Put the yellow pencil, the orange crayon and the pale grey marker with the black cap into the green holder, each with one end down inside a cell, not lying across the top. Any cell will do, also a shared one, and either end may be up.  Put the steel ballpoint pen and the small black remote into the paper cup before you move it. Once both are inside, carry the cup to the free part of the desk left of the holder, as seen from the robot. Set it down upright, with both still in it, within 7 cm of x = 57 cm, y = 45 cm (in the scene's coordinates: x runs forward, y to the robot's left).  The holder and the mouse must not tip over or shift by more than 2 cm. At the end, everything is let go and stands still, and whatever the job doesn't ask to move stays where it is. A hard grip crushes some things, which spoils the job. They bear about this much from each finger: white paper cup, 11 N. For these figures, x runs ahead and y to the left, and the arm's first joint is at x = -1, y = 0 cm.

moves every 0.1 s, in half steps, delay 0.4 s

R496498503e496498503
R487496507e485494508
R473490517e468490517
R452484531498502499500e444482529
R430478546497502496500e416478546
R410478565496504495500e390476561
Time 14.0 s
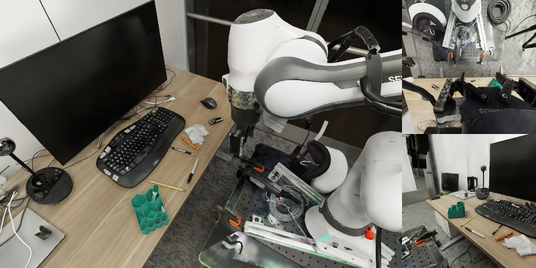C549 R530626341510599493451499413089e629533297

R396482583495504493500e366478576
R385492600494506490500e347484590
R376502613493506487500e331496602
R370516623491506486500e321512613
R369530634492506485500e315530621
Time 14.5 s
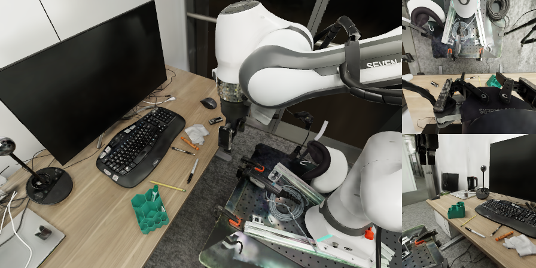C549 R520623346509599492450497413089e619531303

R369548643492506485500e314550627
R372566649492506485500e316572631
R377586652492506485500e323594634
R387602655491506486500e332616635
R398618652493506487500e348634632
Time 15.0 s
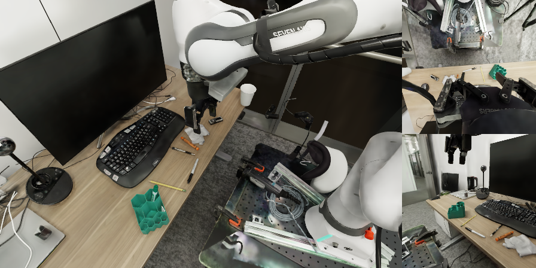C549 R498626366512598487446496416089e594532319

R412630646493506487500e362650626
R428638638493506487500e378664616
R443642628493506487500e395672607
R456644620495506488500e413676594
R471640609497506489500e430674583
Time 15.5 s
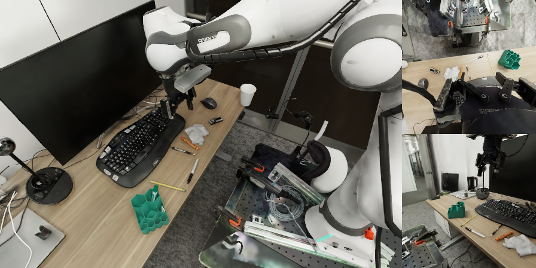C549 R481646391518597483441497420089e567548339

R483634595498506492500e445668568
R492622582498504492500e458656557
R497606569498504495500e469642545
R501586557498502495500e478624533
R503564545e485602524
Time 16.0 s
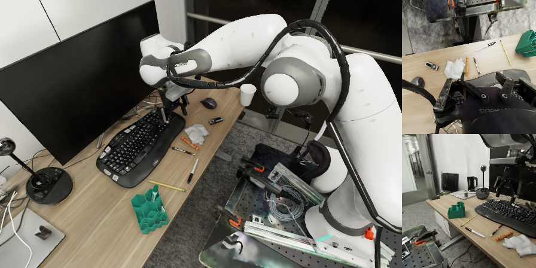C549 R475673410523595479436498423089e553573355

R503540533500500496500e490576515
R501516523e493552510
R499502518
R501494514
R503492511
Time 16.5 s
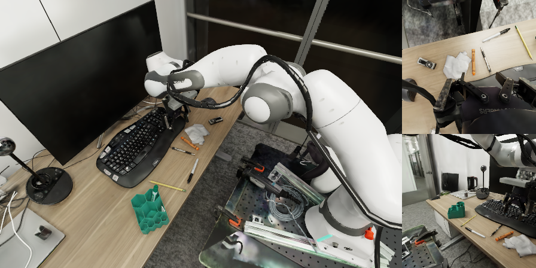C549 R476691418524594476433499425089e548591361

R504494509
R505496507
R503498506
R503502504
R501502503
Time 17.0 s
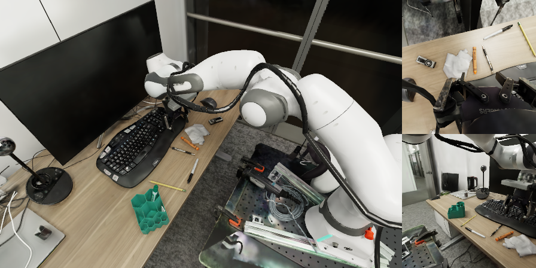C549 R475692420525594477433499425089e548596362

hold
hold
hold
hold
hold
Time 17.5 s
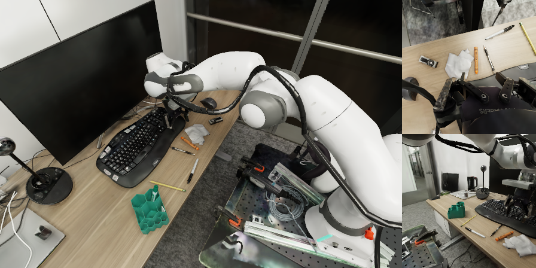C549 R476692421526594477434500425089e548597362

R505528491500500500460
R509556484500500500460
R509570482500500500460
R509574484502500501461
R508564489502500501471
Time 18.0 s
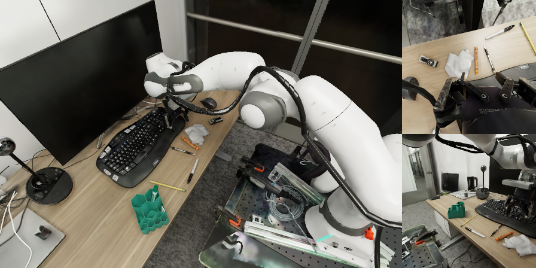C549 R476692421526594477434500425087e548598362

R507556490502500501480
R504546493501500503489
R504544493
R503540495
R503540495
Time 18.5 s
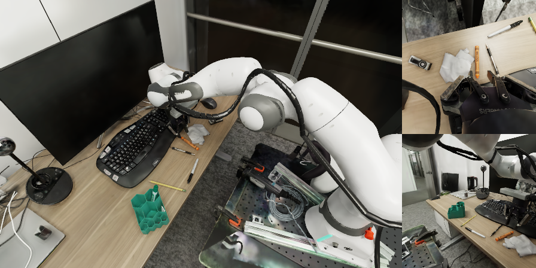C549 R478703418527593477434500424039e547600363

R502528496
R501518498
R500510500
R500504500
R501502498502502501463
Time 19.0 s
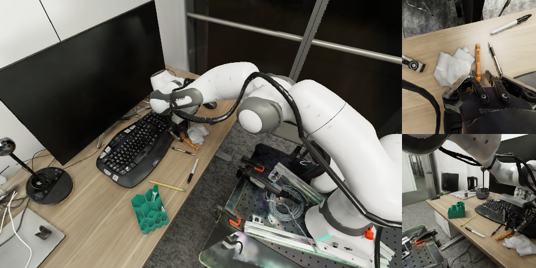C549 R478710417527593476435500424038e547602363

R504500497502502501463
R503498495500502500466
R506498494500502500475
R505500496500502500485
R505500496498502499486
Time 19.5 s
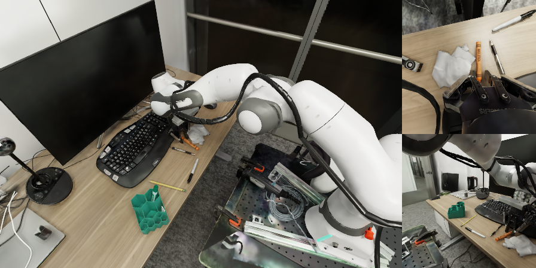C549 R478712418526594478435500424025e547602363

R504500497499502497487
R501500498500502500487
hold
hold
hold
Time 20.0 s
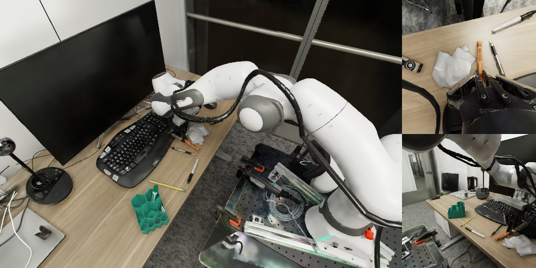C549 R478711418526594478435500424014e547601363

hold
R496470498500498500490
R497440496
R493402483494490506490
R492370468490480510490
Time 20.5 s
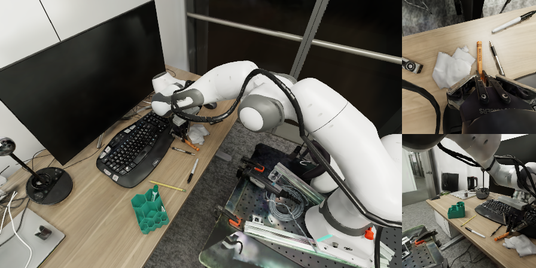C549 R479711417526594477434500425014e548598363

R494350456486472513490
R499342447485468515490
R503344443483468516490
R504350441483468516490
R508394455484476512490
R509436471489484508490
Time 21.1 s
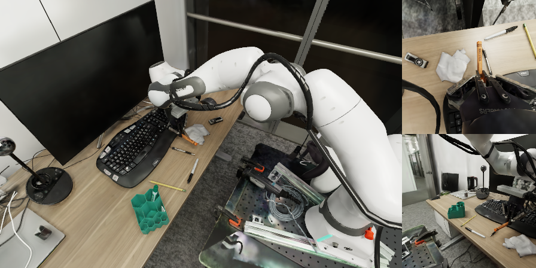C549 R475693414522595477442494419014e550587361

R511474483491492504490
R507494490492496502490
R503498495494498503490
R499494497494498503490
R496492500495498504490
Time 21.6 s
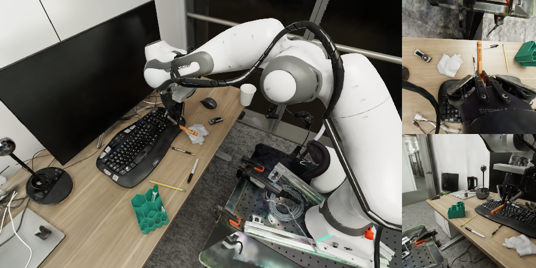C549 R475674407520595475453487413014e555572358

R496492503
R496492503
R496494503
R497496501
hold
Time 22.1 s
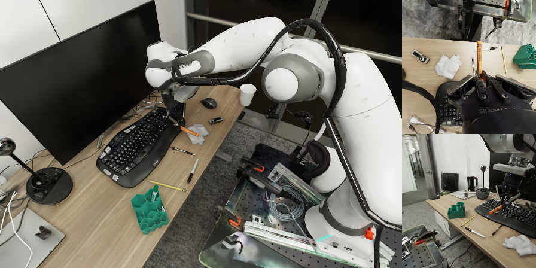C549 R476675406519594472455483412014e556572358

hold
R498500499e496504500
R495500493497494501490e496504498
R489500483494486503490e495504497
R482500470490478506490e491506495
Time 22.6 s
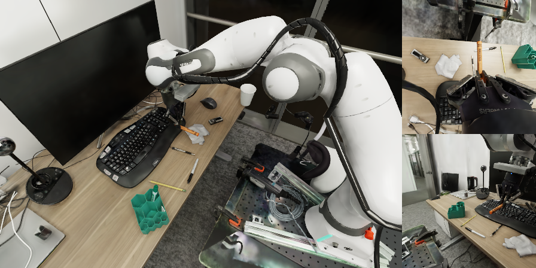C549 R476674406518594472455483412014e556571358

R475502457488470509490e489506494
R470502445484462512490e488508493
R467502435481456515490e486508492
R466502425477450517490e484510491
R464500419476444519490e482512491
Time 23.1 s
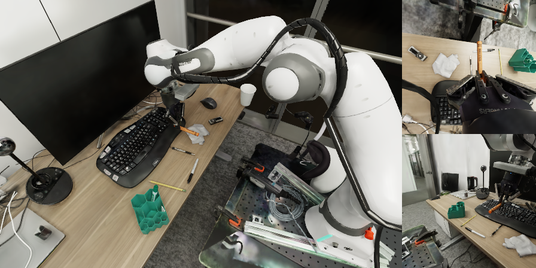C549 R475673403518593470463478410014e555571357

R461500411473438522490e482514491
R461498404471434525490e481516490
R458498400466430529490e479518489
R460496397465428531490e479518489
R461494395463426535490e477520488
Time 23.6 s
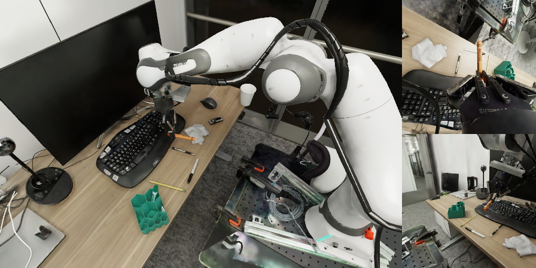C549 R469671388520591462497462407014e554571355

R460490392462426536490e477520488
R463488392460426540490e477520488
R464486390459426542490e477520488
R467484392459426542490e477520488
R472482392458428544490e477522488
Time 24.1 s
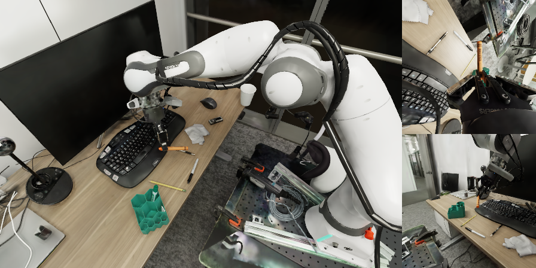C549 R463667367522585452545447428014e551572352

R473480395458432544490e480520487
R475480398458434544490e480520487
R477480404460438544490e480520487
R481480408461442543490e482520488
R483480414462446541490e483520489
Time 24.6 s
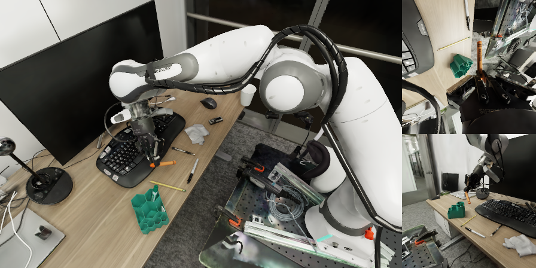C549 R459661345527576441583451474014e548572349

R485480422463452539490e482520491
R486482429465456536490e482520491
R487486439470462531490e484520491
R489490449473468529490e486520492
R489494458478474524490e487518495
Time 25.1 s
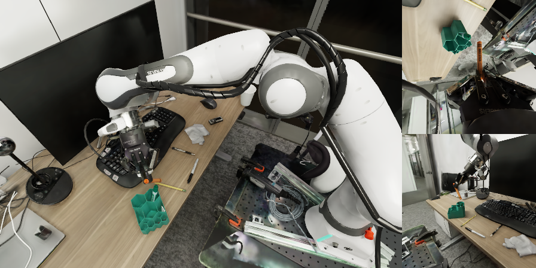C549 R457655327531568434595475519014e546573346

R490496467483480518490e488518496
R491502479487488511490e489518499
R491506488492494507490e489516499
R489510494495498504490
R489512499
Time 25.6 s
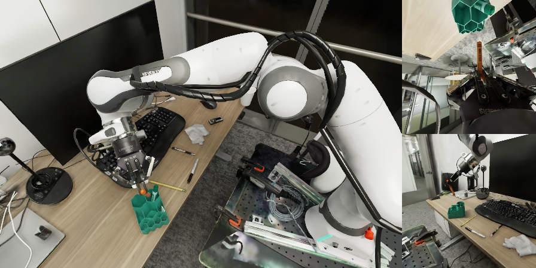C549 R457651317534563430591496541014e545574345

R489512499
R489512499
R491512500
R493510501
R495506502
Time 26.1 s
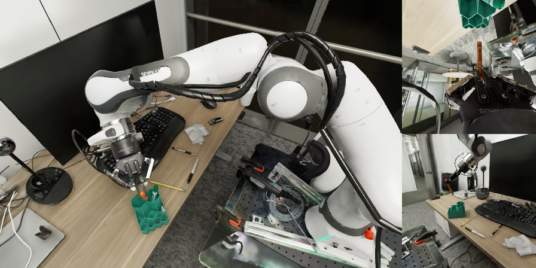C549 R457650316535562429590500544014e544574345

R496502500
R497500501
hold
hold
hold
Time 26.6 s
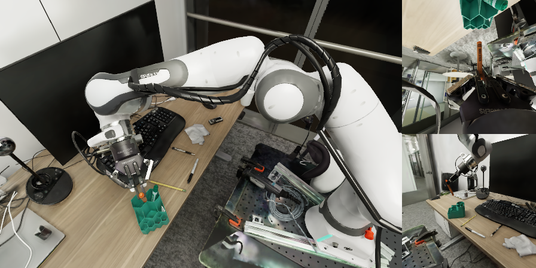C549 R455651315534561429590500544014e544576345

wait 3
R504528497
R504558493499500497490
R505582491
R504602493
R501610498
R501606503
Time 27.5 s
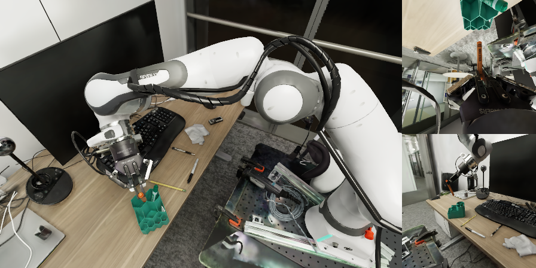C549 R455653316534562429590500543014e543577345

R500596509
R496582512
R494570515
R492558514
R492550514
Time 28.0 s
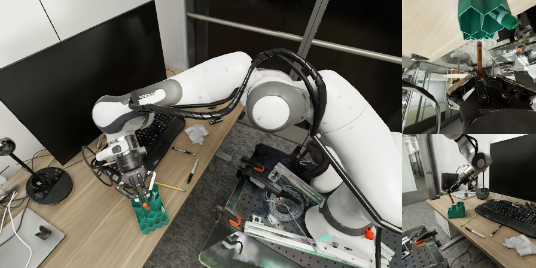C549 R456671314535559427591499542014e540584345

R493540512504496502490
R493536512504496502490
R496534512504496502490
R498532512504496502490
R498532512504494502490
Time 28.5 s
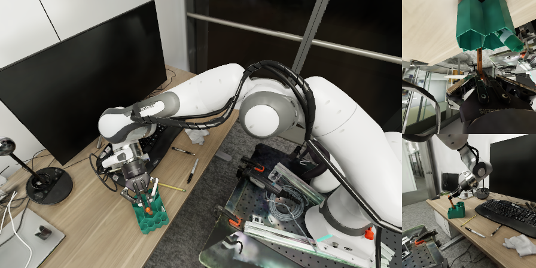C549 R455680315534559427591499542014e538590346

R498532512505494503490
R499530511505494503490
R500524509504496500490
R500518509504496500490
R500516509504496500524
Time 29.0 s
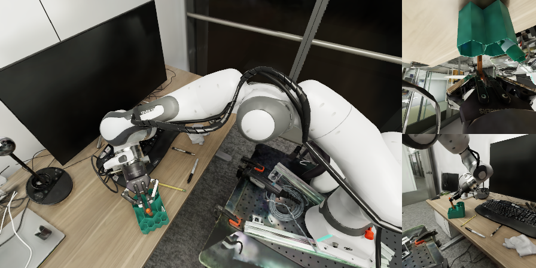C549 R454683316534558426591500542014e538593346

R502512508504496500524
R502512508504496500523
R503510506504496500514
R501506503502498501505
hold
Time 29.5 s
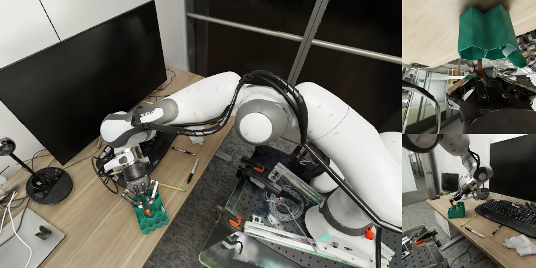C549 R454685316534559427591500542023e537595346

hold
hold
R499496497
hold
hold
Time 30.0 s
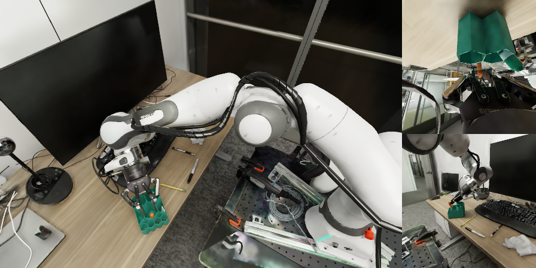C549 R455687317535561429590499544038e537596345

hold
hold
hold
hold
hold
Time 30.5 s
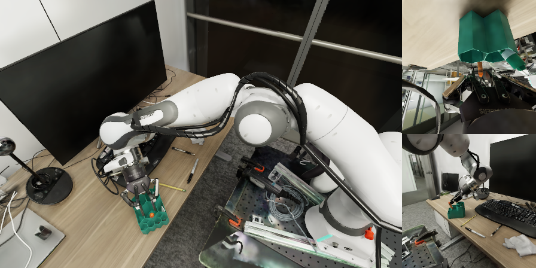C549 R454686317535560428590500544038e537596345

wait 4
R497462523504500500500
R488424548507502499500
R501412566522508501521
R518410576536512501521
R540430569547516500519
R561452560553518499510
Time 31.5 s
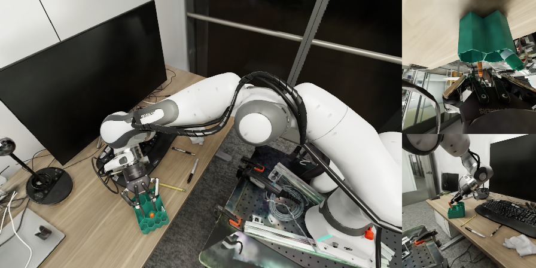C549 R454685319534561428590500543038e538593346

R574472553558520497500
R583482552558520497500
R586490551558522497500
R583492552557522499500
R580496550559524500500
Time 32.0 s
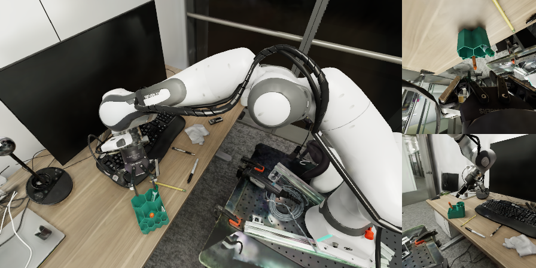C549 R454674331526577442594494534059e544577345

R574496549558524502500
R570500547558524502500
R566502547557524503500
R564506546557526503500
R560510546556526505500
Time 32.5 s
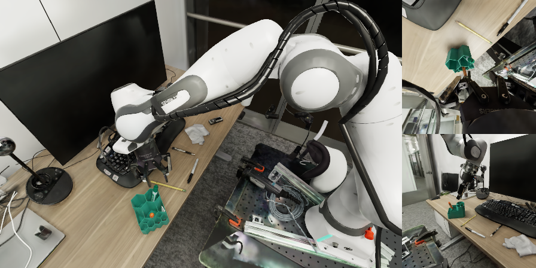C549 R464675340520592468597486520059e553558338

R556516544556526505500
R552520544554526506500
R548524542554526506500
R544528542553526508500
R540530540554526509500
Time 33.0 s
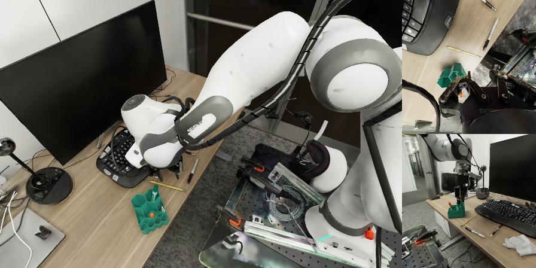C549 R472680347517599499598483504059e559549330

R537532540553526511500
R525520529536520508500
R519522528534518509500
R514520533532518508500
R512522536534518509500
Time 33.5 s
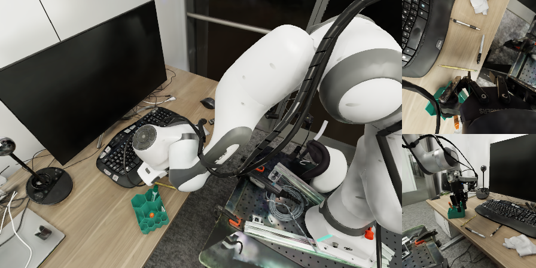C549 R480688353517594530598487487059e558548323

R506516526524516506500
R505512525521514507500
R502506526520514506500
R501504528521512507500
R502504526522512505500
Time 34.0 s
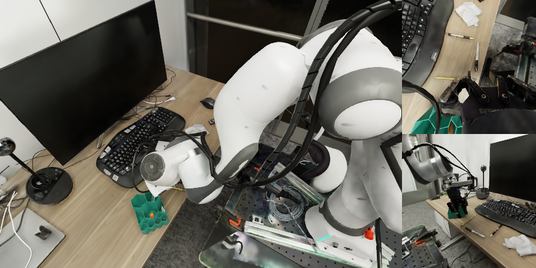C549 R485694356517587546597492478059e555550319

R502504526522512505500
R504502527522512505500
R501500528520512504500
R497494526516510504500
R492488523512510502500
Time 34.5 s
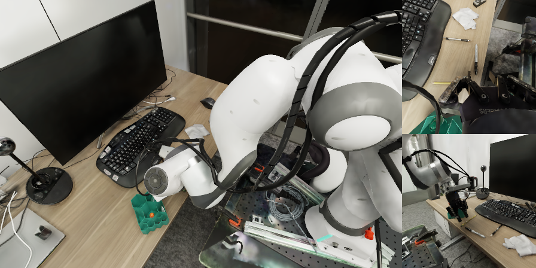C549 R486698358518583552597496474059e552553316

R490484522510508503500
R489482521510508503500
R490484519509508505500
R491488516507506504500
R495494509
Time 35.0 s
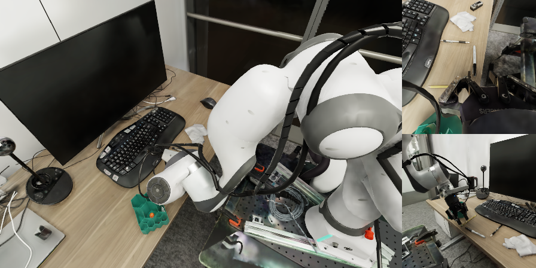C549 R488699358519581556596497472059e550554314

R498498504
hold
hold
hold
hold
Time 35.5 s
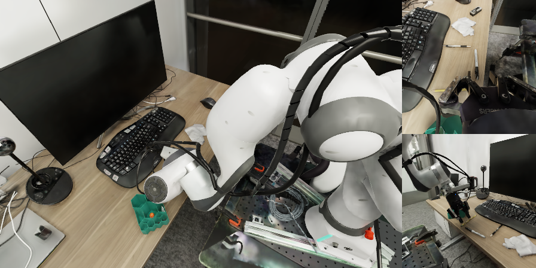C549 R486697361519579559595500469059e550554314

hold
R502520508498498499484
R503536515498498499484
R503548520500498500487
R499554518
R497550514
